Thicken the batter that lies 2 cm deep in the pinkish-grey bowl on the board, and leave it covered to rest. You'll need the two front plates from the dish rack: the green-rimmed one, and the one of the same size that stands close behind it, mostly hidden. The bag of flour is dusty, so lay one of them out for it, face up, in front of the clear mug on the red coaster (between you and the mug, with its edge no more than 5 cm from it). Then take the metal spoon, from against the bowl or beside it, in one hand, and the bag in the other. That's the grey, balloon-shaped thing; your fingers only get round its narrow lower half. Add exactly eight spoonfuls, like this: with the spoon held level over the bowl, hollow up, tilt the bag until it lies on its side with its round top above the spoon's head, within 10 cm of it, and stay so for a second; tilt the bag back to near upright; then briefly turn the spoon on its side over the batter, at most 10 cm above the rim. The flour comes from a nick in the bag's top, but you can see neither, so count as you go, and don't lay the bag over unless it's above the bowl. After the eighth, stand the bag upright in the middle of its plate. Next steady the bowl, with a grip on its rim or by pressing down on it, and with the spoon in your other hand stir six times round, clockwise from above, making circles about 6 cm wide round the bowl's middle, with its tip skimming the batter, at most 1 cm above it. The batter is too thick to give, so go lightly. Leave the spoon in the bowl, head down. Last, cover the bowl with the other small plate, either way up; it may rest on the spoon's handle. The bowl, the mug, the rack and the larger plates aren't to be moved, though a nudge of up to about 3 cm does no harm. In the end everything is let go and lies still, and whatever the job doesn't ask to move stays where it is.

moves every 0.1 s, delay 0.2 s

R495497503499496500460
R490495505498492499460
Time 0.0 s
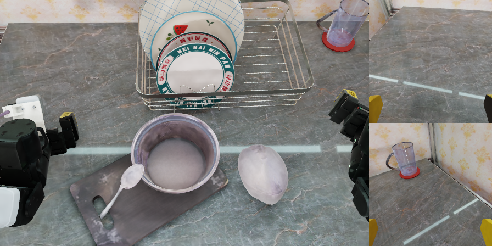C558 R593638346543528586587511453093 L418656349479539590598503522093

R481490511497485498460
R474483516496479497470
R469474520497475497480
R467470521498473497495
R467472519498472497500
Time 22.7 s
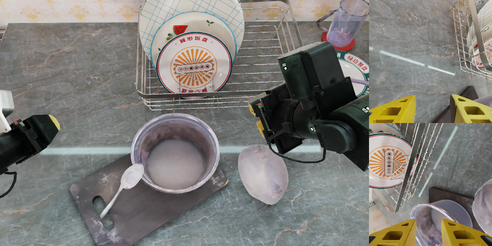C558 R531630336470578555539562432021 L430647339540550577576435503030

R487500478492501491500 L507483497501505492500
R490501479493503490500 L508483497501505492500
R488503478494502488500 L508483497500506491500
R479504474494500487500 L508483496500506490500
R489503479494502489500 L507484497500505492500
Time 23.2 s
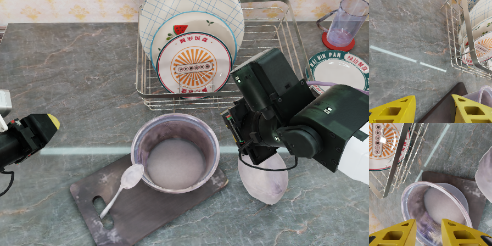C558 R518630329472583549548556432021 L431646338546548575570429501030

R492504482495503488500 L508486496500505491500
R491505481496502487500 L508486495499506490500
R483507478497500485500 L508485496499506490500
R491506481497500487500 L507486497500506491500
R494507483498501487500 L507489497500505493500
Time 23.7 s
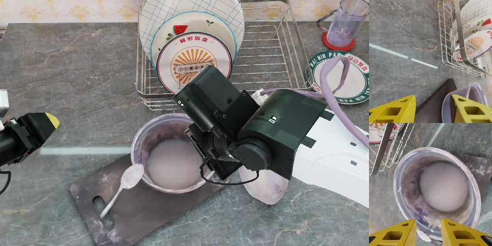C558 R504632321475586545557550435021 L432644337553544573564423500030

R493507484499501486500 L505492498500504495500
R485509482500500485500 L504493498500503496500
R491508483499500487500 L504493499500502497500
R495510485500501486500 L503494499499502497500
R495510486501501486500 L503494500
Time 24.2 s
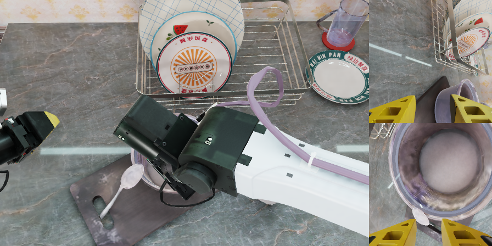C558 R489635314478588543566546441021 L434642337556542571561420498030

R487512485503499485500 L502495500
R494511485502499486500 L501498499
R495512486502499486500
R495512488503500485500
R490513489504499485500
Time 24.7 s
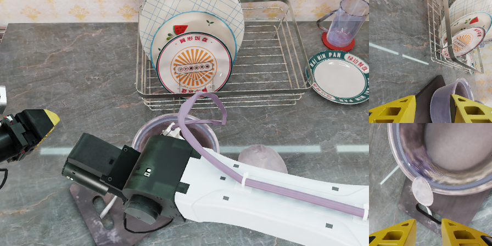C558 R477640307481588543574542447021 L434640337559541570559419498030

R496513488504499486500
R502512490504500486500
R506509495504501487500
R504507497504501488500
R507508496503501488500
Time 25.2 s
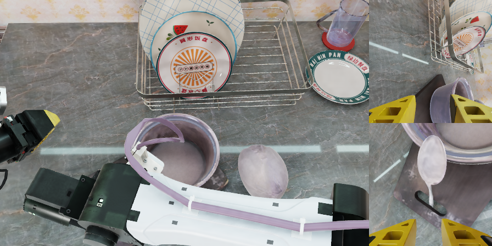C558 R467646301483588545579539454021 L434641337559541570558419498030

R510507496503501487500
R512506497503501488500
R514505499503502488500
R515505499503502488500
R514504500503502488500
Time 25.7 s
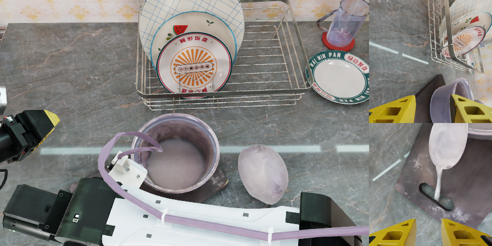C558 R461648299484587547582538457021 L434641337559541570558419498030

R513505499503502488500
R516504500503502489500
R519503501502502489500
R521502502502503489500
R521502503502503489500
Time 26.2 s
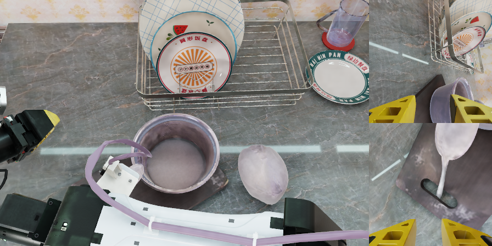C558 R459650298484587548583538459021 L434641337559541570558419498030

R521502503502503489500
R521502503502503489500
R519502502501502490500
R517502500500502492500
R515502499500502493500
R511502499500501495500
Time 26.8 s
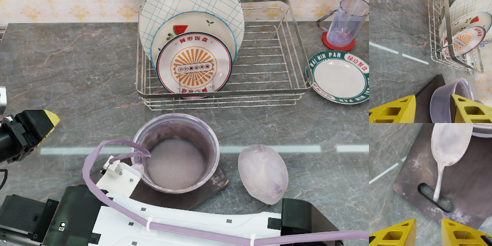C558 R460650298488586549584535459021 L434641337559541570558419498030

R507501499500500497500
R504501499
R502501499
hold
hold
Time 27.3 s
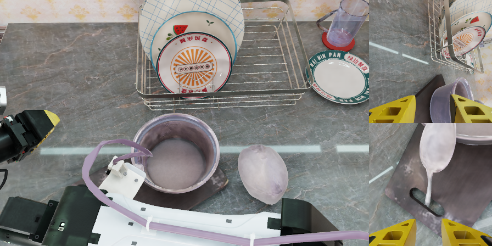C558 R463650299493586550585531458021 L434641337559541570558419498030

hold
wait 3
R499498500
R498497500
R498497500
R498501503499502500510
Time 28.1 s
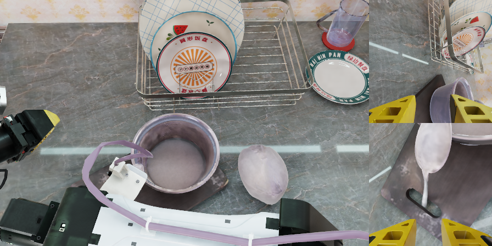C558 R464651298494587550585530458021 L434641337559541570558419498030

R497506506498503500510
R496516512496506498505
R495525517495508496500
R496533519493510495500
R502534518492510494500
R504525511493508496500
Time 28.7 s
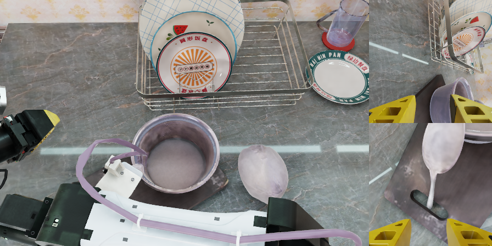C558 R462654301496587550584530455030 L434641337559541570558419498030

R503519507493507497500
R502517505494506498500
R501516504494505498500
R505519504494505497500
R505518504494504497500
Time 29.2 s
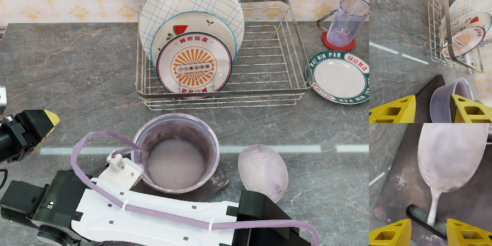C558 R461660306502588547582526448030 L434641337559541570558419498030

R504517504494504497500
R503517505494504498500
R503517505494504498500
R504518504495504498500
R503515503495504498500
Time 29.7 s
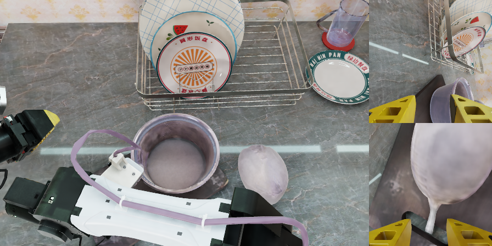C558 R462664307504589545581523446030 L434641337559541570558419498030

R502513502495503498500
R502511501495503499500
R503510501496503498500
R504510501496503498500
R504510501496503498500
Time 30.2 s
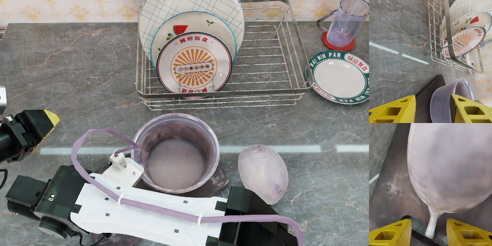C558 R462665308505590544580522445030 L434641337559541570558419498030

R504509501496502498500
R503506500497502499500
R501502499
hold
hold
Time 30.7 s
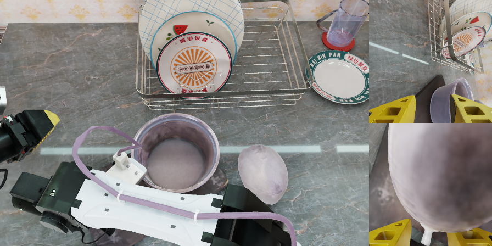C558 R463668308508591541579519442030 L434641337559541570558419498030

hold
hold
hold
R499500500500499500470
R499500500500499500470
R499500499500499500489
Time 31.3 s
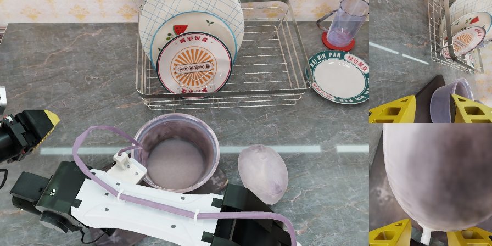C558 R463668308508591540579519441021 L434641337559541570558419498030

R500500500500499500494
R500500500500499500494
R500500500500500500494
R500496500501499500494
R500492500502498501494
R500484500503497502494
R500477501503495504494
R502468504504495509494
R502460507505495514494
R499452510505496522494
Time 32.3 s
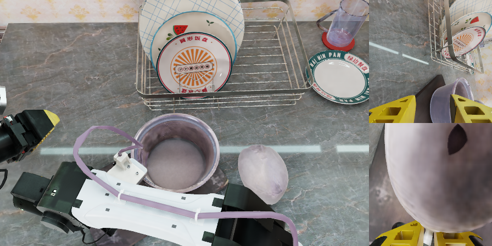C558 R464668308508591540580518443007 L434641337559541570558419498030

R495447516505497529494
R494447520506498534494 L503499498500501498500
R492450521507497536494 L506497495499502496500
R489452519508496537494 L512494490498504492500
R487452518509495537494 L517492485497506488500
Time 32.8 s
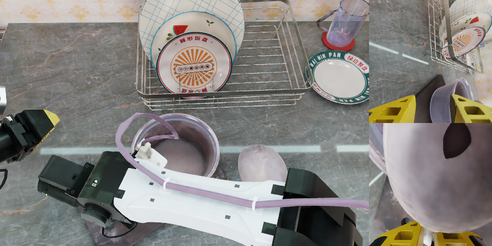C558 R470658310491590542577533445007 L434640337559541570558419498030

R485450519511494538494 L522491481496508484500
R485447520513494538494 L525494478494510482500
R486445520515494538494 L527497476493511481500
R488443522517494538494 L527498475493511481500
R490443523519494538494 L527496475493510482500
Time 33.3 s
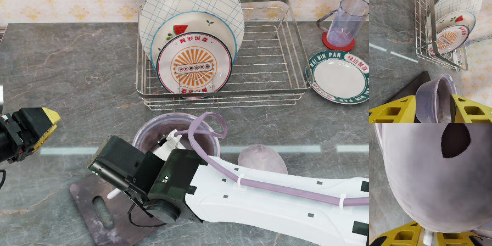C558 R473650314462581544564558449007 L438635334565534568548412497030

R489440521520493538494 L528494475494511482500
R489437519522492538494 L528493476494511482500
R490434518524492538494 L527494476494511481500
R492432517526492537494 L526494476494511481500
R493430516528492537494 L525493476494511482500
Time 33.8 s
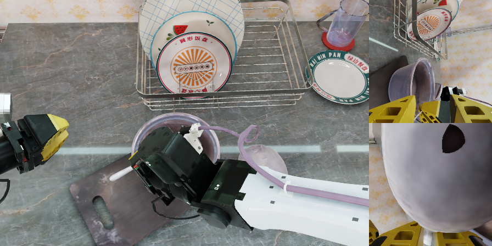C558 R476646320439560551545580459007 L446632327576523561530405499030

R494429514529492535494 L523492478495511483500
R495430512528493533494 L521492480496510485500
R496434509527494529494 L518494482496509487500
R497445504522495523494 L514496486497507491500
R498456502519495519494 L512497487498507493500
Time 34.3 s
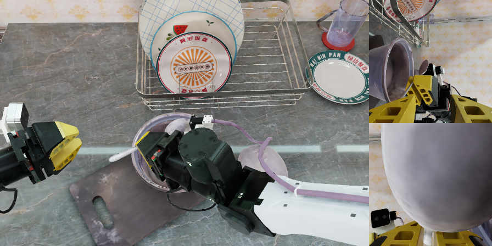C558 R477637326424530557522595478007 L454629322584510554511401502030

R501463501517496517494 L511499487498506494500
R503466502517496516494 L512502486497506494500
R504467502517497515494 L512503486497506493500
R504465501517496516494 L511502486497506493500
R503466499516497515494 L509503488497505495500
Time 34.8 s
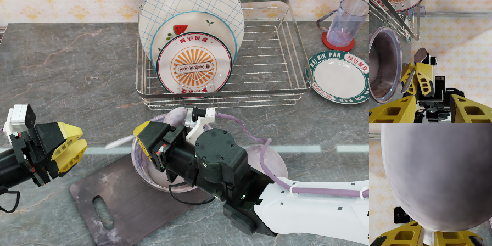C558 R477631328419513558509599491007 L457626319586504551503400503030

R503468497514497513494 L507505491497505497500
R503469495512497510494 L506508493496504498500
R503471495511498509494 L505510493496504499500
R504473496510498508494 L505512494496503499500
R504474496510498508494 L505512494496503499500
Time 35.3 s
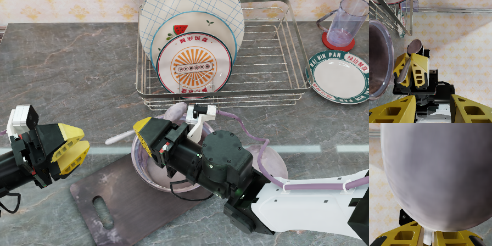C558 R477629329418504557503600497007 L458623318587499549498400502030

R504475497509498508494 L504511495496503499500
R502476497508499508494 L502507497497502500500
R501478498506499507494 L501503499
R501482498505500505494
R501488499503500503494
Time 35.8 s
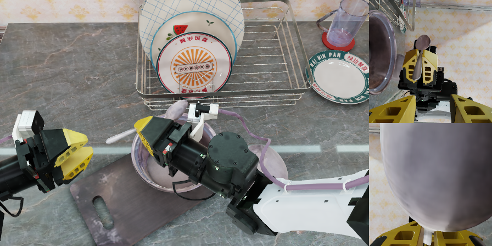C558 R477626328417498556500600503007 L460626316589500546497400505030

R501492499
R501495499
R501496499
R501497499
R500497499
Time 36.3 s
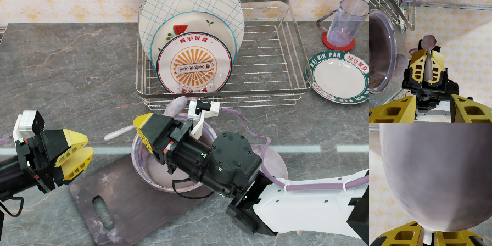C558 R478624328417494555497600506007 L460626316589500546497400505030

hold
hold
hold
hold
L504498502497500498500
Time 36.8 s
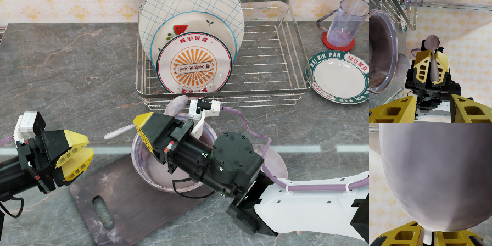C558 R478622328417493555496600506007 L460627316589501546498400506030

L508498505494500497500
L513498509488500494500
L515498516484498493500
L515496520486496494500
L514492521491495495500
L507493518495494496500
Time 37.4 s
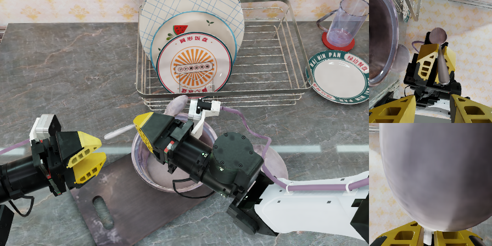C558 R478622328417493555496600506007 L466628315592502540495402518030

L505493517497494497500
L504491518500494498500
L505490518501494498500
L502490518502493498500
R499499499 L501491517503493499500
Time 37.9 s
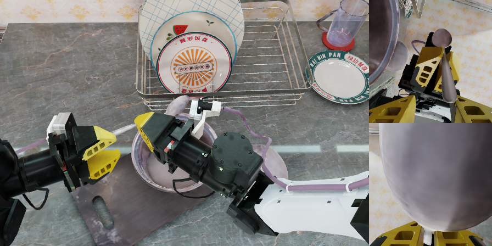C558 R478623329418494557497600506007 L471629317592504539493404527030

R498498498 L502490518503493499500
R498498498 L503490518503493499500
R498498497 L504491519503493498500
R498498497 L501491518503493498500
R497498496 L498491518502492498500
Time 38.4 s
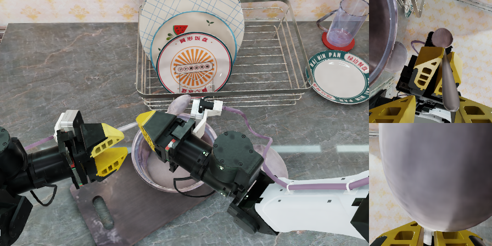C558 R479623330419494558497600506007 L474629318592504538493404527030

R497497496 L495490517502492498500
R497497496 L495490517502492498500
R497497496 L495490517502492499500
R497497496 L495490517502492499500
R497497496 L495491516502492499500
R496499496 L495493514502493499500
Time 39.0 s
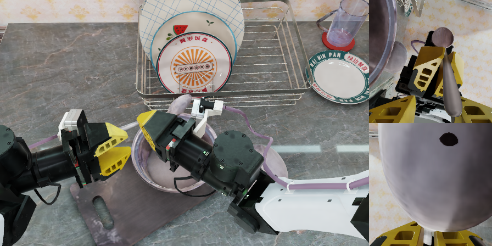C558 R479623330419494558497600506007 L475629318593504538493404527030

R496500495 L495494512502493499500
R495501495500497500494 L495495511502493499500
R496500495 L496496509502495500500
R505500508500504501494 L501502495
R510500516499508501494 L504505489499506501500
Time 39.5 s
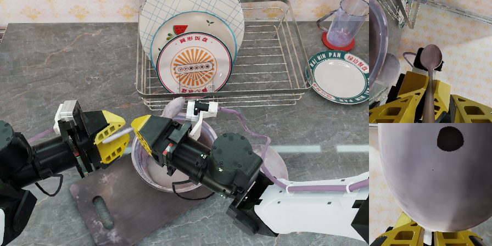C558 R476623326415494551496600506007 L474626324588502547489403524030

R510500515499508501494 L504505488499507501500
R509501513499507500494 L504505489499506501500
R508501512499507500494 L504505490499506500500
R506501509499505500494 L503505491499505501500
R503501506499503500494 L502505493499503501500
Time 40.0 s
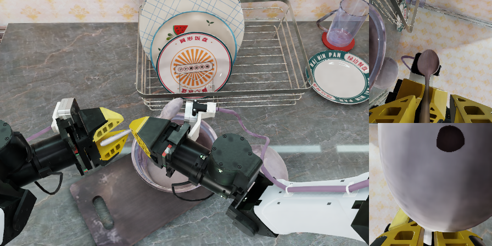C558 R476622326415493552496600506007 L474626325588502547489403523030

R501501503 L501505495
L500505497
L500504498
L500502499
hold
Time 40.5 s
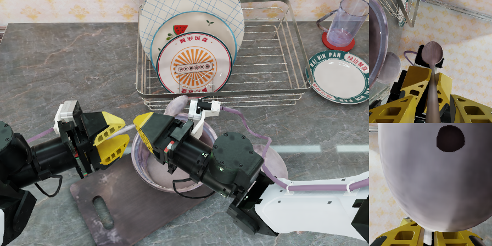C558 R478622328417493555496600506007 L474626323590502544490403524030

hold
hold
hold
hold
hold
